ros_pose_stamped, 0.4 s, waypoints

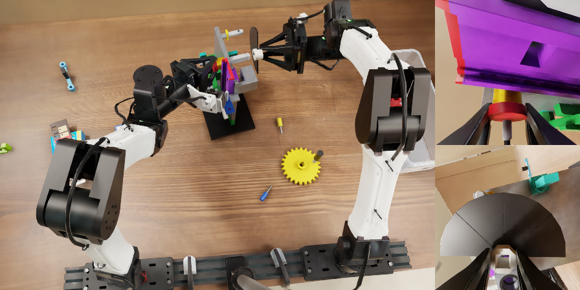R 467 -100 187, 7 99 -9, -25 -7 -97, 25. L 431 28 197, 64 -76 -13, -25 -5 -97, 31. Camera -41 47 891, 37 -2 -93, -8 -100 -1
right_pose: {position: {x: 0.4674, y: -0.1002, z: 0.1866}, orientation: {x: -0.729, y: 0.118, z: 0.059, w: 0.671}}
right_gripper: {position: 0.0254}
left_pose: {position: {x: 0.4308, y: 0.0277, z: 0.1971}, orientation: {x: -0.336, y: 0.672, z: -0.641, w: 0.156}}
left_gripper: {position: 0.0314}

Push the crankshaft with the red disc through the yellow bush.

right_pose: {position: {x: 0.4601, y: -0.0949, z: 0.1959}, orientation: {x: -0.721, y: 0.113, z: 0.069, w: 0.680}}
right_gripper: {position: 0.0000}
left_pose: {position: {x: 0.4315, y: 0.0284, z: 0.1962}, orientation: {x: -0.342, y: 0.669, z: -0.638, w: 0.168}}
left_gripper: {position: 0.0212}
